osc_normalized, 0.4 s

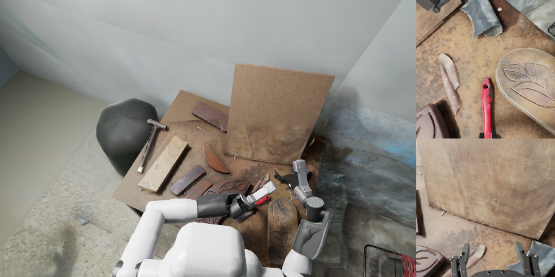R 468 -325 192, 79 21 -58, 26 -97 0, 70. L 342 -208 63, 28 -42 -87, -83 -56 0, 10. Camera 18 25 1260, 49 1 -87, 7 -100 2

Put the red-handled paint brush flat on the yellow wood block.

[0.000, 0.000, 0.000, 0.000, 0.000, 0.000, -1.00, 0.029, -0.061, -0.153, 0.000, -0.004, -0.007, 0.15]
